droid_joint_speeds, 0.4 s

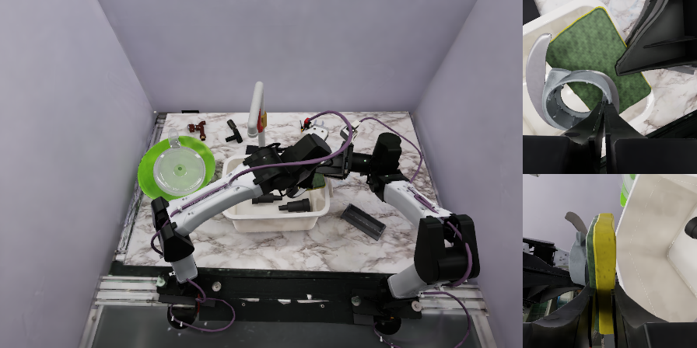R joints 10 90 54 26 -72 61, 310 -72 263, 12 99 -4, 32 -8 -94, 13. L joints -59 98 108 -57 -22 -29, 269 -33 292, 66 -33 -68, -38 -92 8, 4. Camera -162 30 974, 53 8 -85, 10 -99 -3

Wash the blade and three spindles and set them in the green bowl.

[0.01, -0.24, -0.33, 0.05, 0.04, 0.05, 1.00, 0.00, 0.00, 0.00, -0.01, 0.01, -0.01, 1.00]
